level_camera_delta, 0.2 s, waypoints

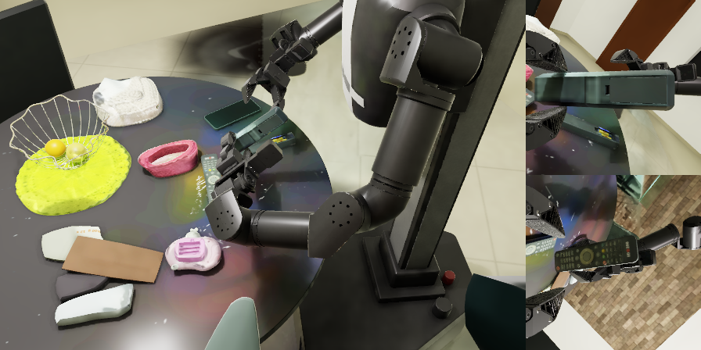R -18 878 1080, -33 9 -94, -73 -66 19, 70. L -61 911 989, 4 29 96, 64 73 -25, 47. Camera 1060, 0 72 69, 100 0 0

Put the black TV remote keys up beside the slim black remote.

R499498499501495505499 L499497507507498497456
